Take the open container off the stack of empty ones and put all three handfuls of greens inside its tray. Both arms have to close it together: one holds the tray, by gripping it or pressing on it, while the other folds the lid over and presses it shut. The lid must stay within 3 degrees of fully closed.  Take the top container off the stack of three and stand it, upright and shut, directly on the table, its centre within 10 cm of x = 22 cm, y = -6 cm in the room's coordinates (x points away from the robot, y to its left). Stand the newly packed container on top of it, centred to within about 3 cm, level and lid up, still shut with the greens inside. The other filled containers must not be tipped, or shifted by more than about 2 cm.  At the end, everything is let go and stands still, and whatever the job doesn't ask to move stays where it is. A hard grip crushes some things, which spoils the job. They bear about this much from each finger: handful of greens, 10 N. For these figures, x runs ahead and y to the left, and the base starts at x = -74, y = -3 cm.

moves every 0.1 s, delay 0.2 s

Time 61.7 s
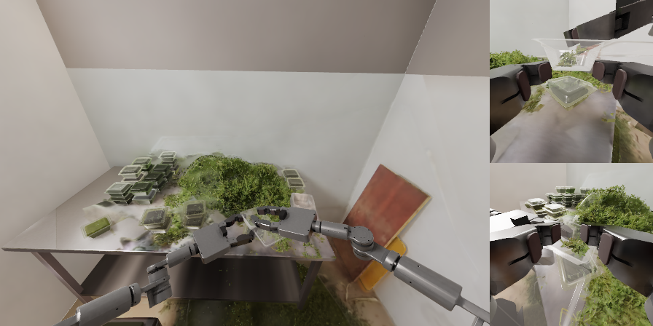C529 R517662404421533552555501584046e651627278 L511676402585505553553502415072e376643277 E500530

R504495497501500502500
R509493494502500503500
R520491490502500504500
R530488487503501506500
R543496491502502505518
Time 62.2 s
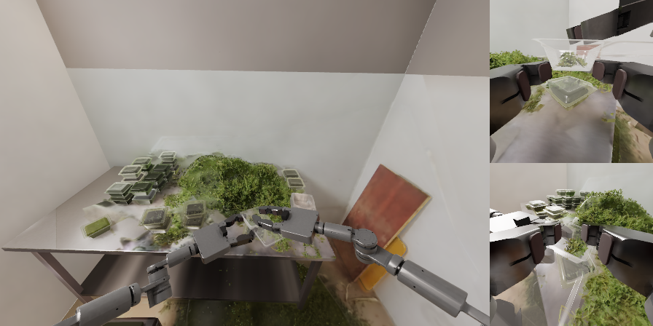C529 R520659402420529552555500584052e652628274 L511676402585505553553502415072e376643277 E500530

R552507494500502502518
R556509498499502500522
R557511501499503499516
R548510502499503498516
R540508501499502499511e514491491
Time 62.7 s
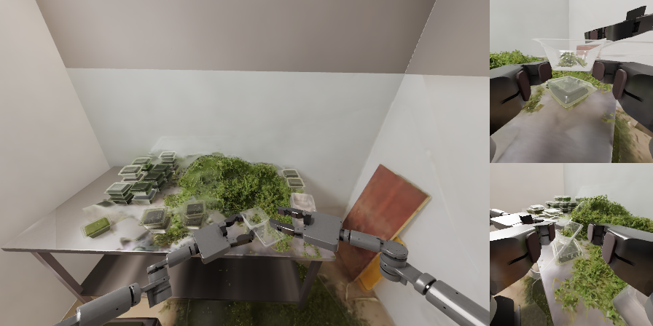C529 R544659398420524555557501582083e657631260 L511676402585505553553502415072e376643277 E500530

R529505501500501499508
R520505501
R509502501
R502501501
R500499500
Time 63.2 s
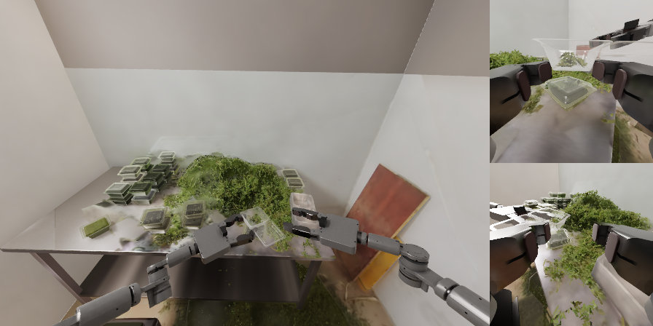C529 R561662399422526556559500581099e663628256 L511676402585505553553502415072e376643277 E500530

hold
R500505497500500500482
R499510494500500500482
R499514492499500500487
R499515491500499500477
